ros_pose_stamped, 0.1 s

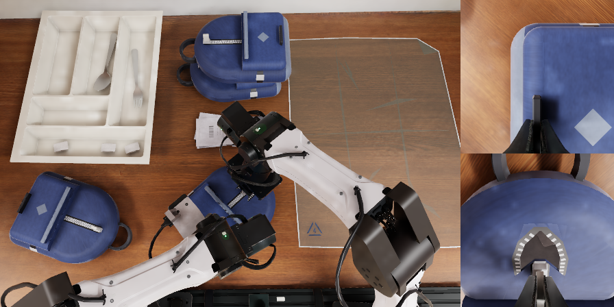R 258 42 83, -16 15 -98, -70 -72 0, 6. L 153 140 88, 30 30 -91, 71 -70 0, 6. Camera 59 55 896, 32 3 -95, 5 -100 -2
right_pose: {position: {x: 0.2579, y: 0.0422, z: 0.0827}, orientation: {x: -0.921, y: 0.374, z: 0.101, w: 0.041}}
right_gripper: {position: 0.0059}
left_pose: {position: {x: 0.1528, y: 0.1402, z: 0.0878}, orientation: {x: -0.900, y: -0.379, z: -0.200, w: 0.084}}
left_gripper: {position: 0.0059}

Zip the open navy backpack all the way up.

right_pose: {position: {x: 0.2989, y: 0.0042, z: 0.0810}, orientation: {x: -0.926, y: 0.375, z: 0.035, w: 0.017}}
right_gripper: {position: 0.0000}
left_pose: {position: {x: 0.1516, y: 0.1422, z: 0.0878}, orientation: {x: -0.898, y: -0.382, z: -0.196, w: 0.090}}
left_gripper: {position: 0.0000}
